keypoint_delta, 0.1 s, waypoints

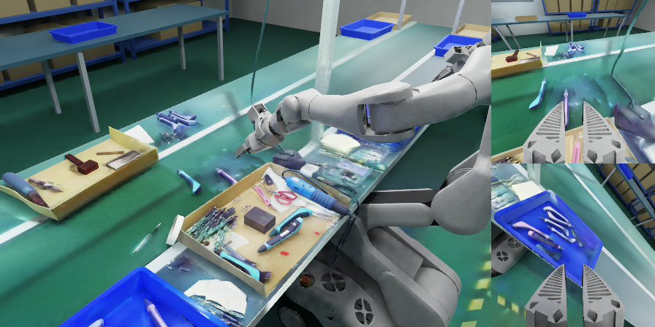R 790 597 1544, -36 82 45, 6 -46 88, 41. L -5 672 1141, -40 71 58, 83 0 56, 44. Camera 792, 0 53 85, 100 0 0

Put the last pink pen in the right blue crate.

R501501500498499499498500499 L483497479497501499493501489
